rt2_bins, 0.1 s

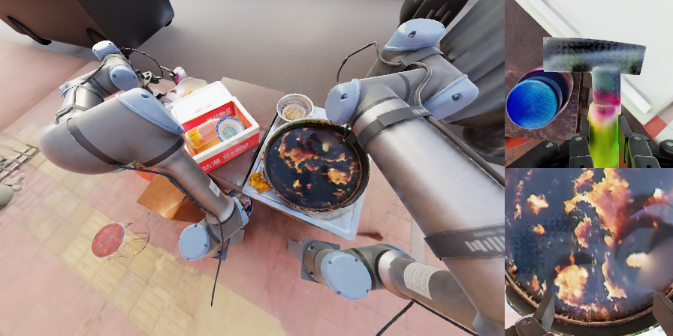R 475 -239 285, 0 0 -100, 100 -2 0, 87. L 575 655 215, 0 0 -100, -13 -99 0, 26. Camera 82 2 767, 38 15 -91, 17 -98 -9

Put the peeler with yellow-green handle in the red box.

0 128 128 128 128 128 128 2 129 105 133 128 128 114 254
